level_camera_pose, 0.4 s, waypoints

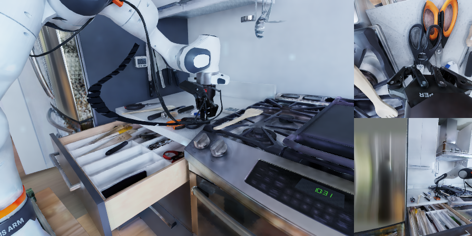R 107 304 809, -5 99 10, -45 -11 89, 41. Camera 318, -2 34 94, 100 6 0
R527576452495599510455489589041

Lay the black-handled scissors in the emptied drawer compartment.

R525565452495599509455490589000
